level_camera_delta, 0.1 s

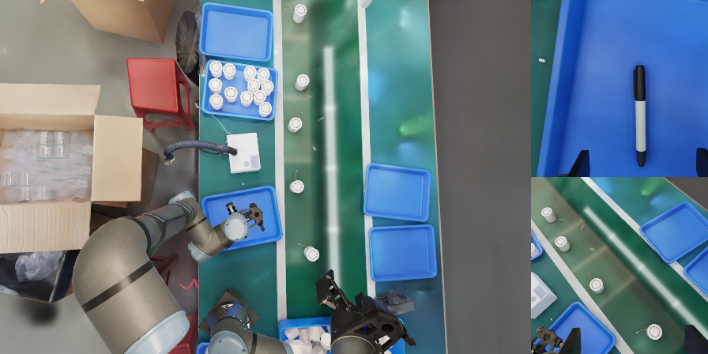R 257 617 -204, 28 87 40, 79 3 -62, 88. L 11 1137 -100, 1 100 0, 39 0 -92, 88. Camera 1242, 12 99 7, 99 -12 0

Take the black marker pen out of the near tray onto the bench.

L497505493500501501500
